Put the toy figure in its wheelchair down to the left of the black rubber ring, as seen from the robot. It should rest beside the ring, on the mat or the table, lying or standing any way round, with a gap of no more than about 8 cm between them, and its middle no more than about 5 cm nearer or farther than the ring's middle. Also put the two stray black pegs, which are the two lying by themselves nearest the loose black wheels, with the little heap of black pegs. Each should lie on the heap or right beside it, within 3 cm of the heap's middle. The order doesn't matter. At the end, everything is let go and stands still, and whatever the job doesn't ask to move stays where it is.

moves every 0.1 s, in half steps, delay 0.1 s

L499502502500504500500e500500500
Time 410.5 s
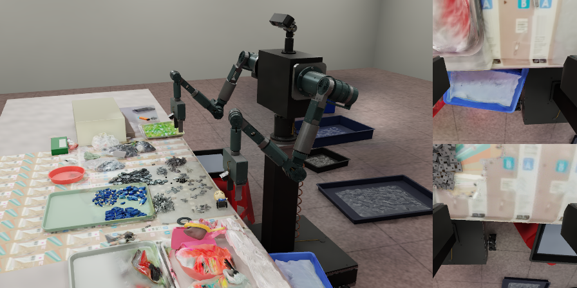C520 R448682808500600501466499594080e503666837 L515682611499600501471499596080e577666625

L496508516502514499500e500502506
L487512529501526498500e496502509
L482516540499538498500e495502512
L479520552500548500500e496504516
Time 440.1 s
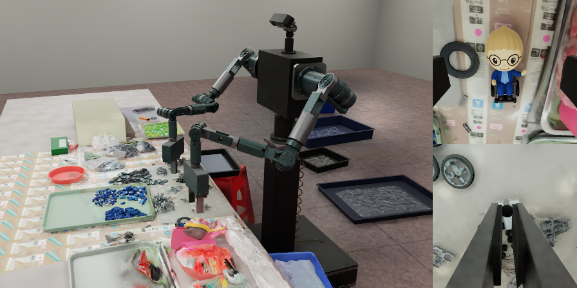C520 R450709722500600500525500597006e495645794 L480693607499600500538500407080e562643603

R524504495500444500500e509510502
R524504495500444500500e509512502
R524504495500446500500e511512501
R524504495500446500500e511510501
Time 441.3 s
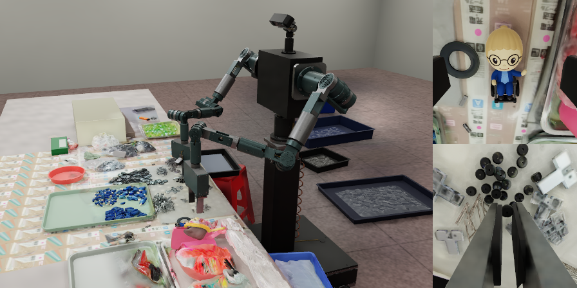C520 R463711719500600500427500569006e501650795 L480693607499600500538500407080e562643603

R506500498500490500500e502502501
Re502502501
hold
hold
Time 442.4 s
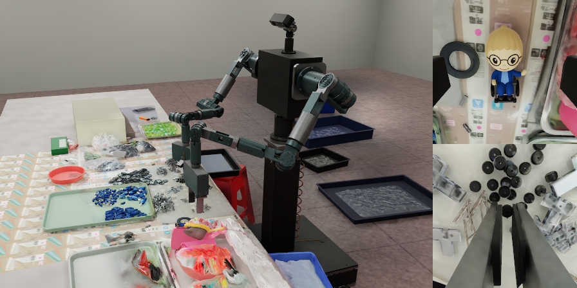C520 R464714719500600500424500565006e501651795 L480693607499600500538500407080e562643603

R500506500e488496510
R500504500500498500514e488494508
R499502502501498502507
hold
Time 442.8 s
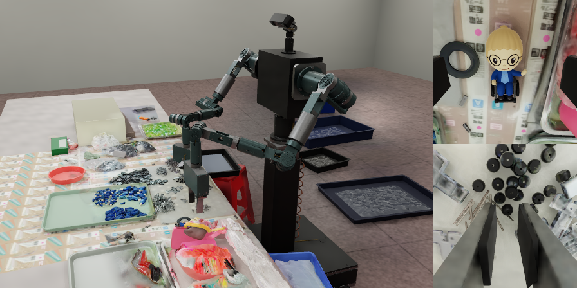C520 R465715719500600500424500565016e500651796 L480693607499600500538500407080e562643603

hold
hold
hold
hold
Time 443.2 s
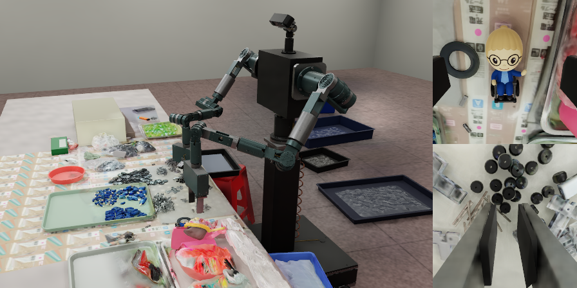C520 R465715719500600500424500564014e500651796 L480693607499600500538500407080e562643603

R500484500
R500468500
R499436498500500500540
R498406499500502500540
R495442497498500501540
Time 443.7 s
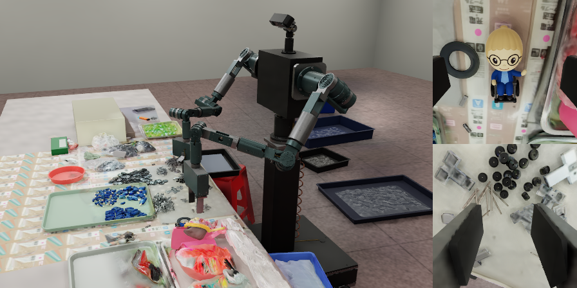C520 R465703720500600501424499565054e498649796 L480693607499600500538500407080e562643603

R497488497498500501526e489492505
R502500499500500500510e491496505
hold
hold
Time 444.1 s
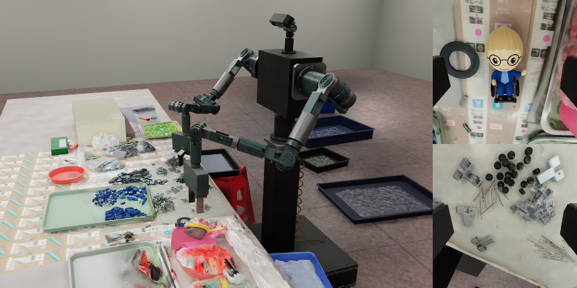C520 R465700719500600500424500564079e496647796 L480693607499600500538500407080e562643603

hold
hold
hold
hold
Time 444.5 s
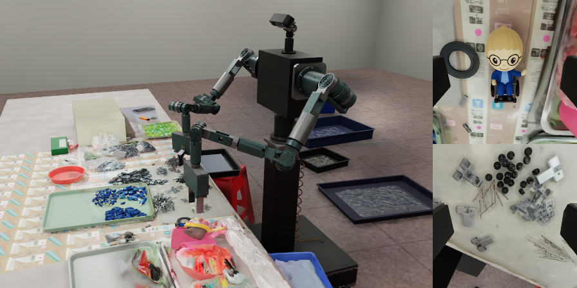C520 R465700719500600500424500564079e496647796 L480693607499600500538500407080e562643603

hold
hold
hold
hold
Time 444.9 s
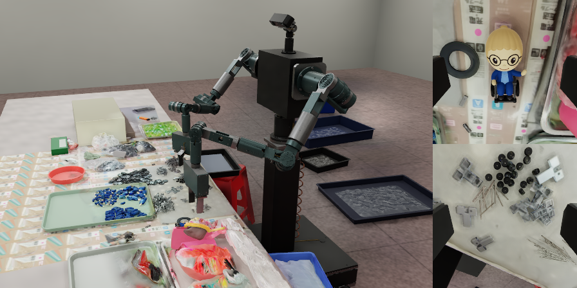C520 R465700719500600500424500564079e496647796 L480693607499600500538500407080e562643603

hold
hold
hold
hold
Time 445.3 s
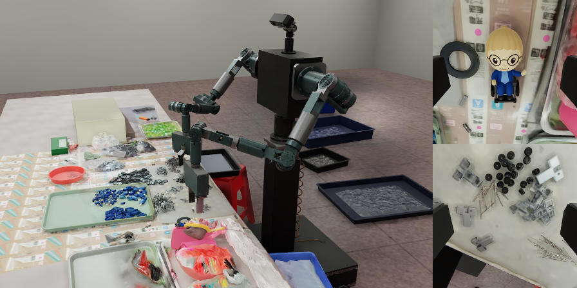C520 R465700719500600500424500564079e496647796 L480693607499600500538500407080e562643603

done
